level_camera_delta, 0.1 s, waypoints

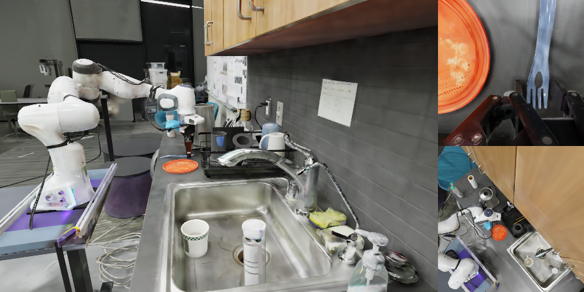R -157 422 1210, 0 100 0, -16 0 99, 42. Camera 556, 0 30 95, 100 1 0

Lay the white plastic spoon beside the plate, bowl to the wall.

R496472501500501500501
